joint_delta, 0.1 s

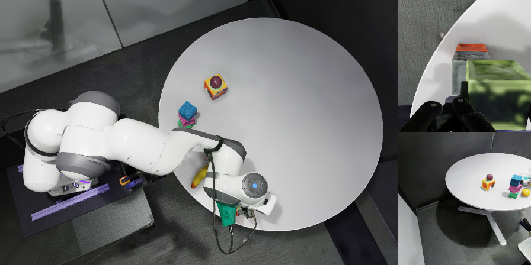R joints -23 26 -13 -106 5 134 -30, 530 -372 182, 0 -4 -100, 13 99 -4, 54. Camera 346 -398 1423, 11 25 -96, 92 -39 0

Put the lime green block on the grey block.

R476537513550529471468460
